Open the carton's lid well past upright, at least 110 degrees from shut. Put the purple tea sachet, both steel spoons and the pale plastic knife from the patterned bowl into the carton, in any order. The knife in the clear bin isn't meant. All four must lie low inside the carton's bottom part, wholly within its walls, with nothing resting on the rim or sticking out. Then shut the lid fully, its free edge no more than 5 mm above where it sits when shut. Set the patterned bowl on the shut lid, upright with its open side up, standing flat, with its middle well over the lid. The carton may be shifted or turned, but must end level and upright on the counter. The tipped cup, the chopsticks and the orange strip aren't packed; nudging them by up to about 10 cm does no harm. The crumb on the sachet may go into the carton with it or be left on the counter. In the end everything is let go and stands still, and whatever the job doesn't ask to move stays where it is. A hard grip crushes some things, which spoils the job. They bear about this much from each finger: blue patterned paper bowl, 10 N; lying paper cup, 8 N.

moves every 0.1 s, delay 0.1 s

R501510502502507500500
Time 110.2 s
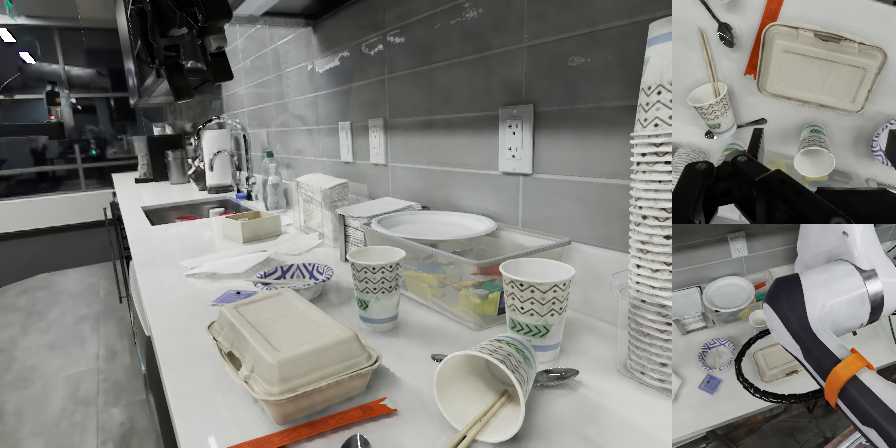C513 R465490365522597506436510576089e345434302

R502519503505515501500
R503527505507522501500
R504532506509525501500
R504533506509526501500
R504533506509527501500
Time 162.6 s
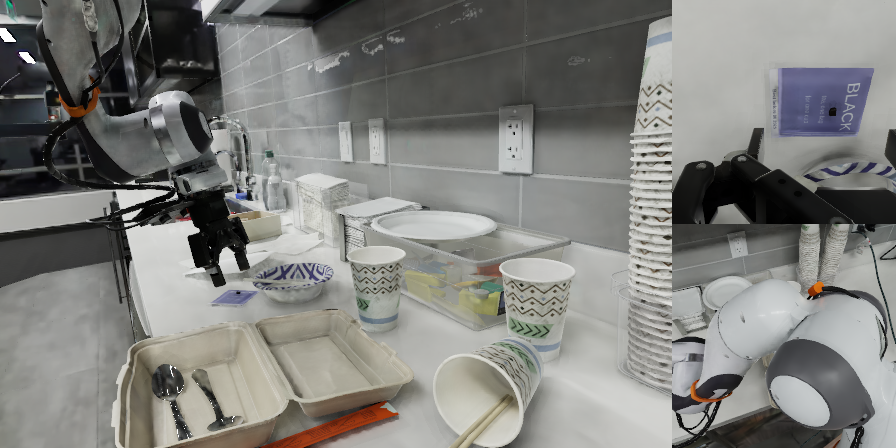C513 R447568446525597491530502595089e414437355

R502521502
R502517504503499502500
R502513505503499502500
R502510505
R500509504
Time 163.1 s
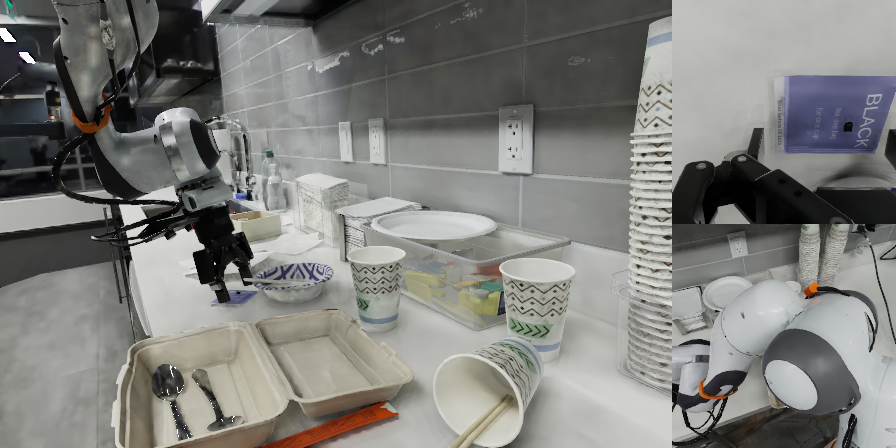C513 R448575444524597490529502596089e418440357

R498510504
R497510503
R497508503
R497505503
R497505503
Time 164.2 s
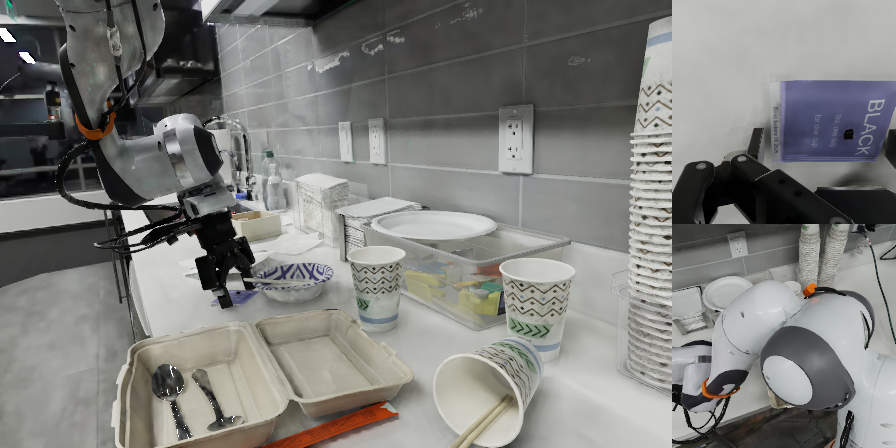C513 R448577445524597492529501596089e419440357

R496504500
R497504499
R497504499
R497504498
R497504498
R497502499
R497500500
R498500500
R498500500
R498500500500500501471
R498500500500500501471
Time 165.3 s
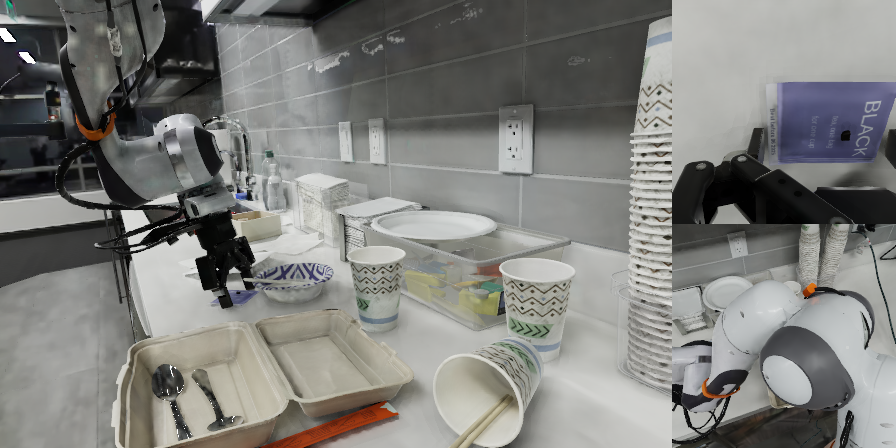C513 R448576446524597493529500596087e419440357

R500500500500500500473
R500500500500500500482
R500500500500500500482
R500500500500500500482
R495492500
R490483501500500502490
R484467498500498502490
R479451495499495502490
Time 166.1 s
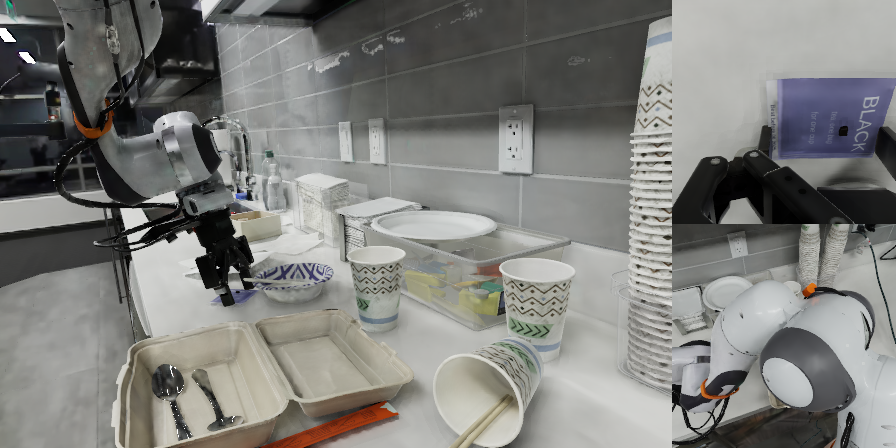C513 R446575447523597494529499596078e416438356

R485442476499487500490
R492440454498480499490
R501456438497480497490
R509472428497483496490
R512486426496486495490
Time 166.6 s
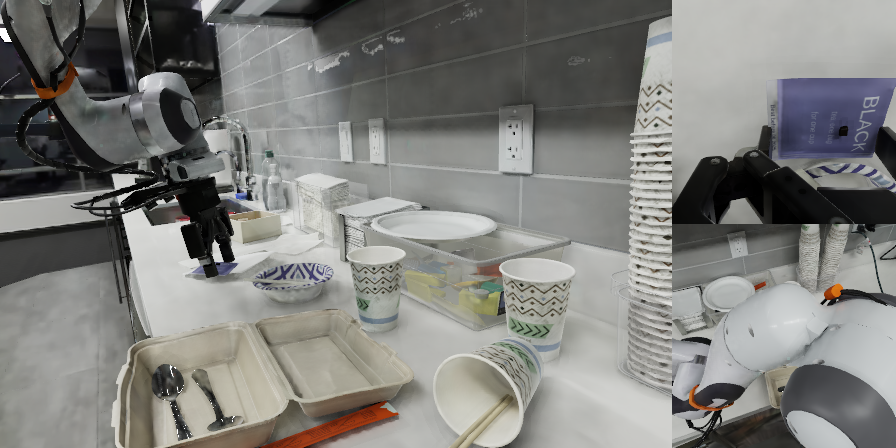C513 R442559441518598500511498599078e401429348

R511491441497490495490
R512492445498490495490
R512492446498489495490
R513492442498488496490
R510492453499491496490
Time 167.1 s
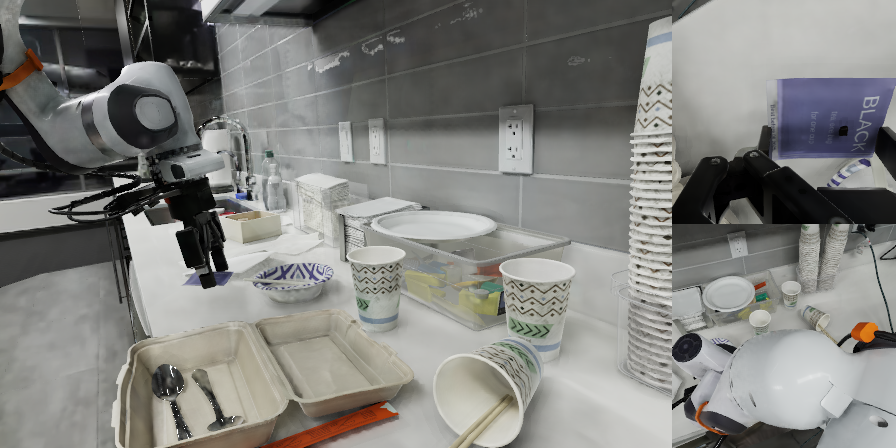C513 R445559422519598501498500600078e382424343

R508491453499491497490
R507492452499490498490
R507492447499488498490
R506493456500490498490
R505493456500490498490
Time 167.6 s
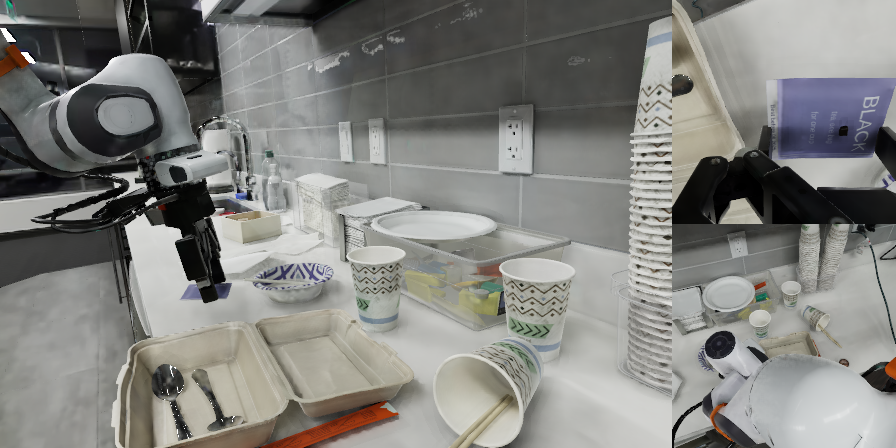C513 R448559407519598502488500599078e373424338

R505493454500489498490
R506493449500488499490
R504493458500490499490
R505493458500491501490
R506494457500491502490
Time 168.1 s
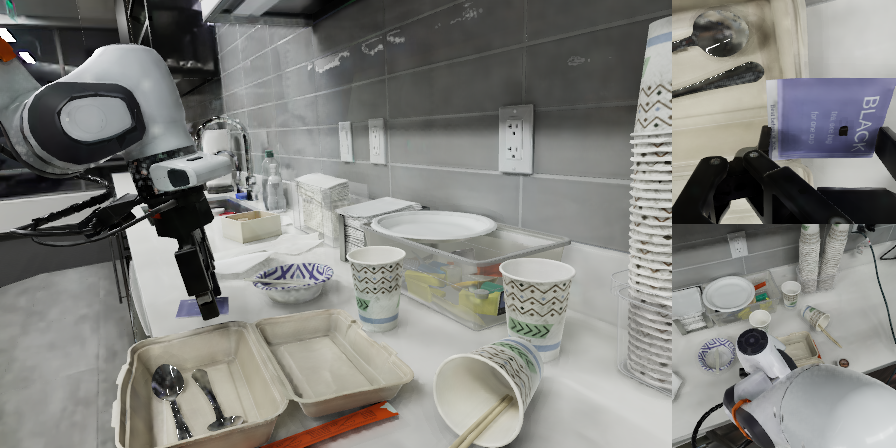C513 R451558392517598503477501597078e368423332

R508496452499490504490
R505496460499492504490
R504498461498492506490
R505499460498492508490
R508500455497492510490
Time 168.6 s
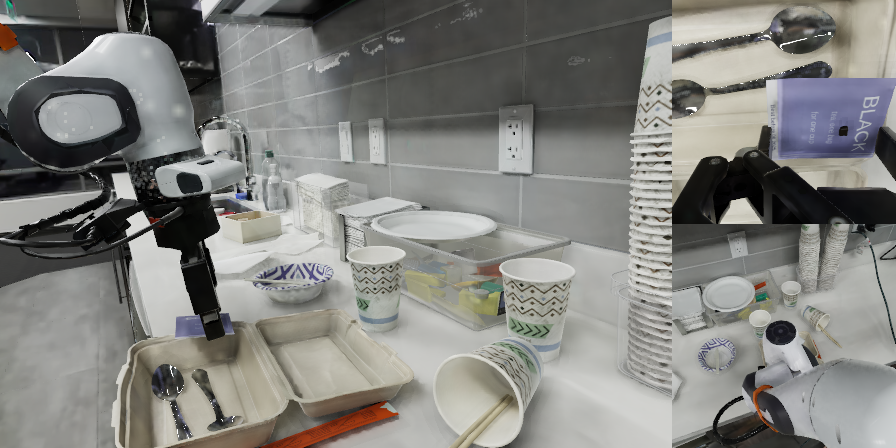C513 R455560378511599503469501595078e368423329

R508499463498493508490
R509510469498494507490
R509522475498494506490
R506522481498495505490
R507523488498496503490
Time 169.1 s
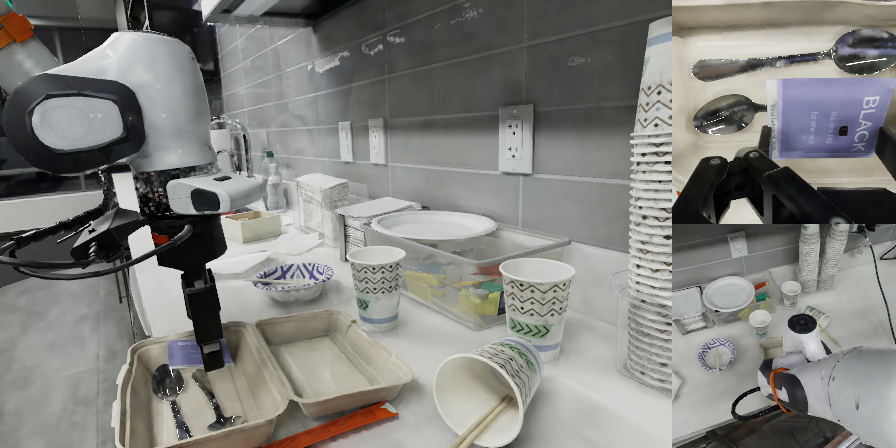C513 R456564367503600501464500593078e373423328

R508521494499497501490
R507518497
R507515497
R507509497
R507504497
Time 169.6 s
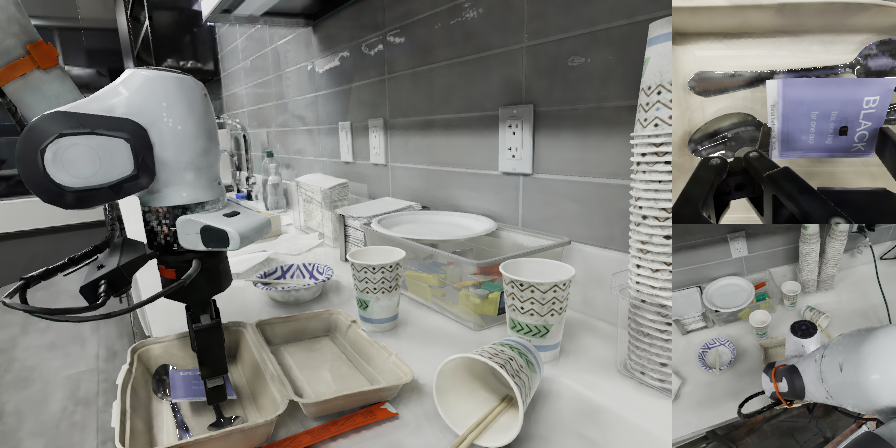C513 R456572366501600501463500593078e382423331

R507499497500498499514
R507496497500498499511
R507494497500498499511
R506493497500498499505
R505472502
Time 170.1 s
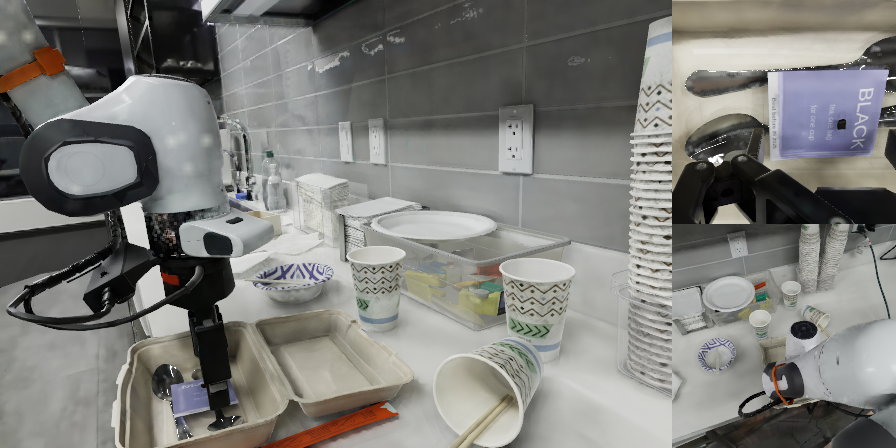C513 R457572366502600501463500593089e382423331

R504452507
R503451521499498500492
R502456534499499500492
R498469542500500500494
R497482547500501501492
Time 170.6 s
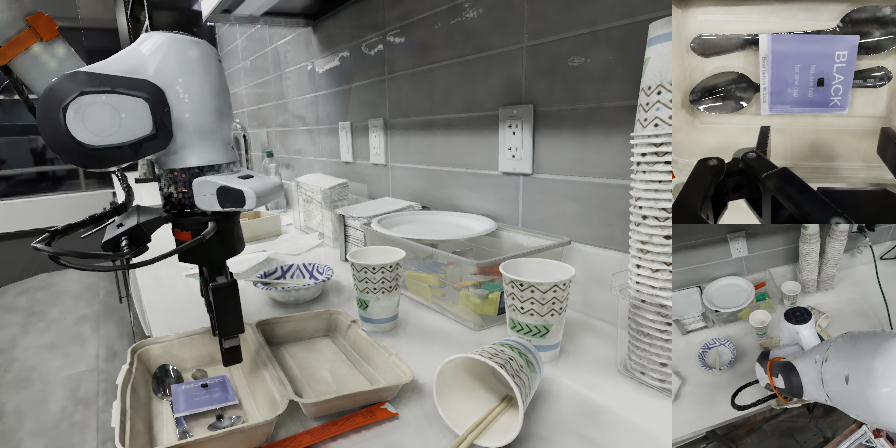C513 R460560373503600500461501592080e377423330

R497490549500502502492
R498495551500502503494
R500498553500502504493
R501499554499502504493
R502499553499502504495
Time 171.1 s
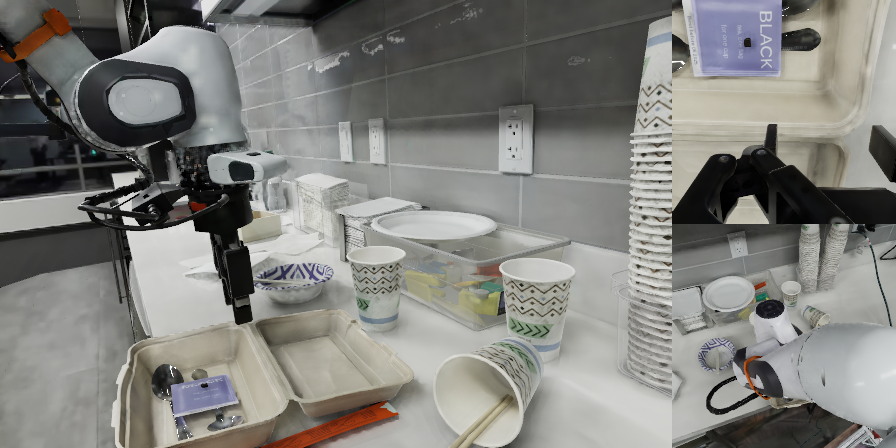C513 R461558391504600501461500592065e381423334

R503499553499502503493
R503498553499501503493
R503498552498501503493
R502498552498501503493
R503498553498502503492
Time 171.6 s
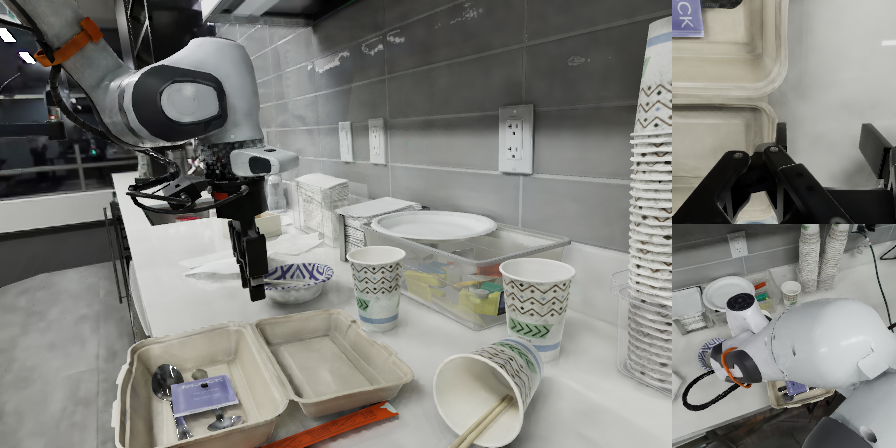C513 R463557409503600501461500592056e391425340

R502498553498502502494
R503498553498502502492
R502497553498501502492
R502497550498501503495
R501497538499501503500
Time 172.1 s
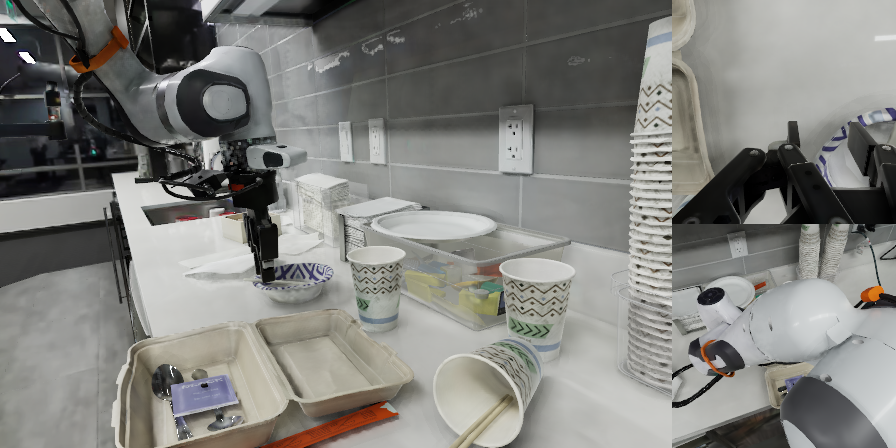C513 R465557427502600501462500592042e401428346

R501497533499501502493
R501497528498501502493
R500496525498501502494
R498496523
R498496520
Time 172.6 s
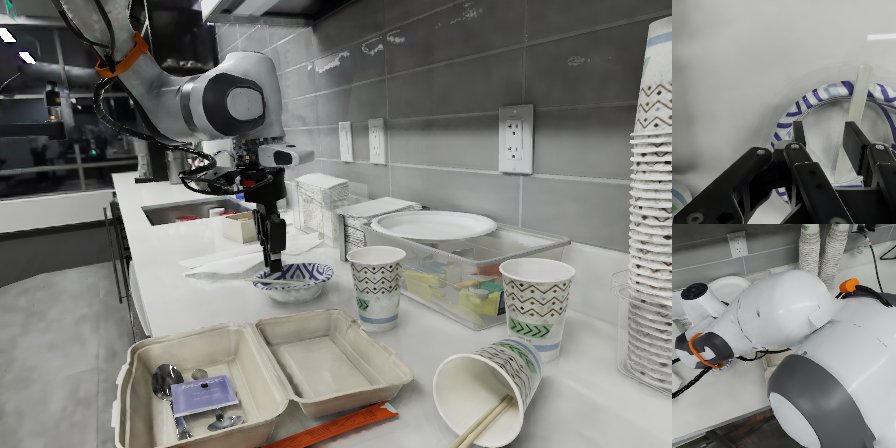C513 R466557437501600501462499593035e407432351

R498496517
R497495515
R497495514
R496494513
R496494513
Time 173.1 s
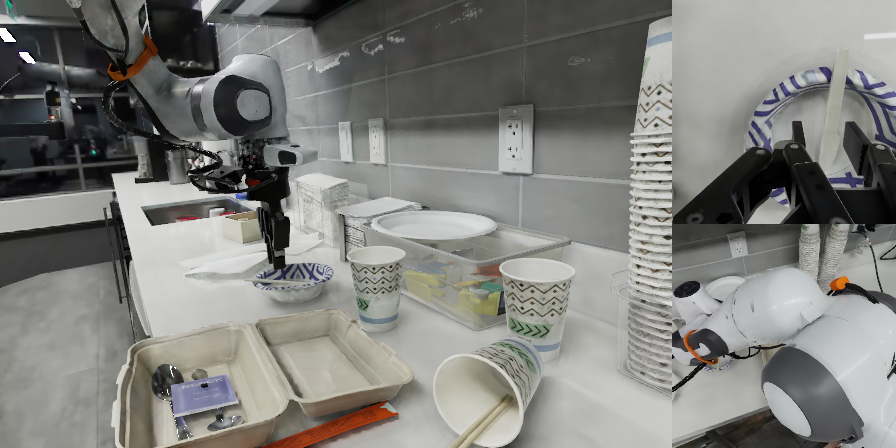C513 R467557442501600501462499593035e410434353

R496494509
R496495507
R495495504
R495495503
R495495502
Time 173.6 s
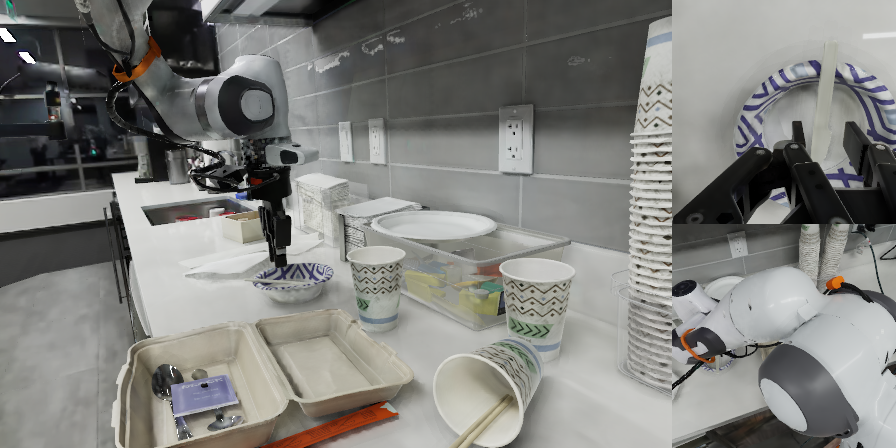C513 R467558444501600502462499593035e411434354

R495494502
R496495502
R497496502
R498498500
hold
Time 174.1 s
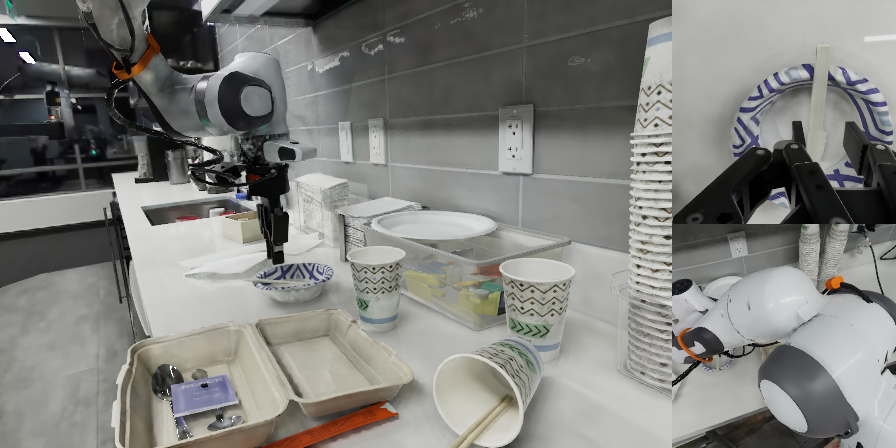C513 R466556445500600500463500593035e411435354

hold
hold
R500512499
R500521500500499499500
R500526500
R500528502
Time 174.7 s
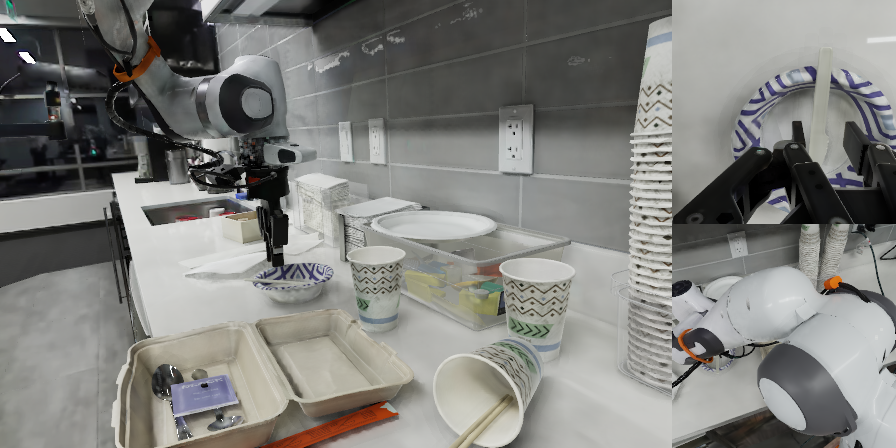C513 R466559444500600498462502593035e412435355

R500526502501499500500
R500522502
R501517502
R502512503502499498500
R502511503502499498500
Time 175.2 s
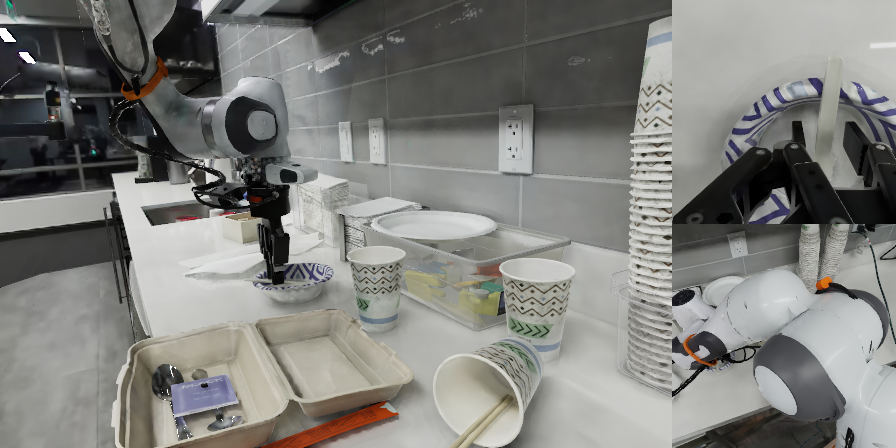C513 R465567444499600497461502592035e416438357

R502511503
R502511502
R502509502
R502507501
R502504501
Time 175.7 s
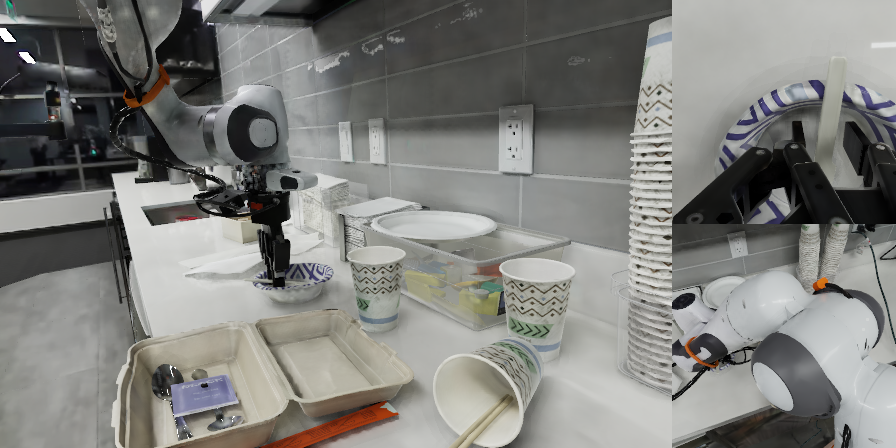C513 R465569444499600497461502592035e417439358

R502503501
R502501502502500499465
R502500502502500499465
R501501501502500499468
R500501500502500499477
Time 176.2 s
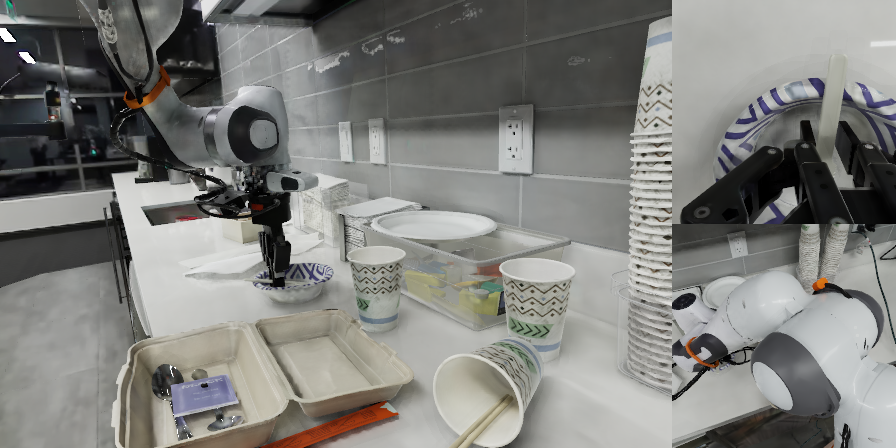C513 R466569445500600498461502592014e417439358

R500501500502500499486
R500501499501500499488
R500501499501500500488
R499501498501500500488
R499501498
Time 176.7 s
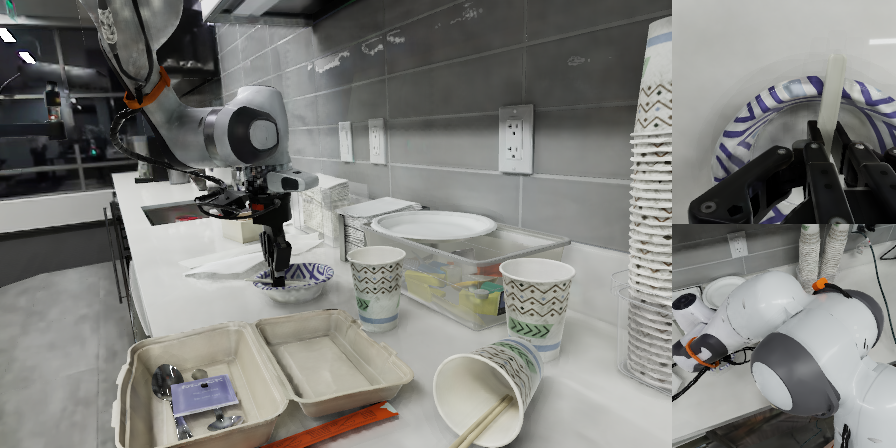C513 R466569445500600499461501592013e417439358

R499501498
R499501498
R499501498
R499501498
R499501498
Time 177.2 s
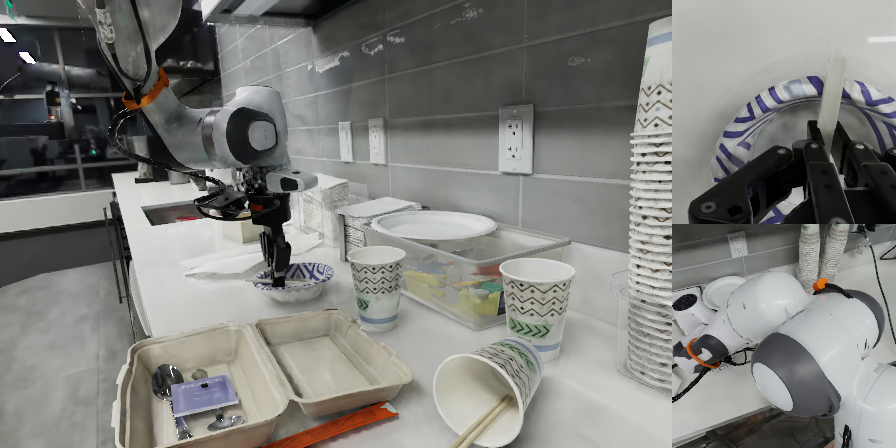C513 R466569445501600500461501592013e416439358

R499501498
R499501498
R499492498500501500490
R499483498499502500490
R499470498499510499490
R498458498498517497490
